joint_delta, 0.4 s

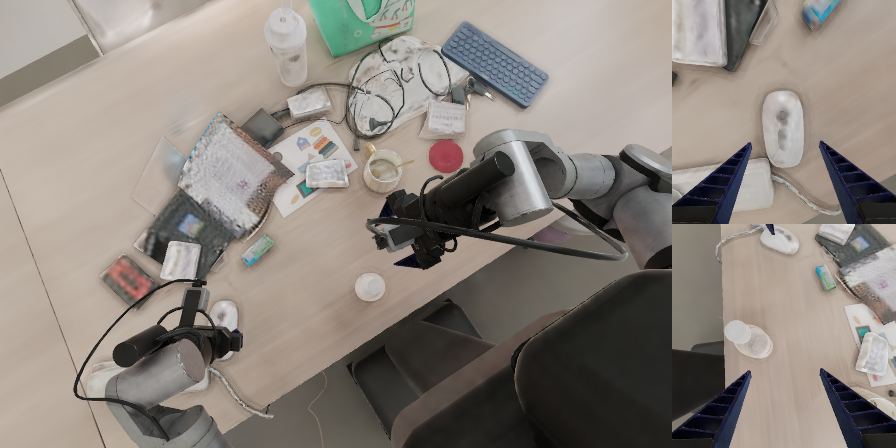R joints -37 -41 29 -132 -66 89 -103, 276 -22 188, 7 57 -82, 99 -12 0, 81. L joints -9 37 14 -107 44 102 121, 320 373 73, 17 -12 -98, -57 -82 0, 82. Camera 248 114 928, 15 -10 -98, -53 -85 0

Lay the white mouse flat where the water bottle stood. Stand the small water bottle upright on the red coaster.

R516481512440493498521501 L500500500500500500500501
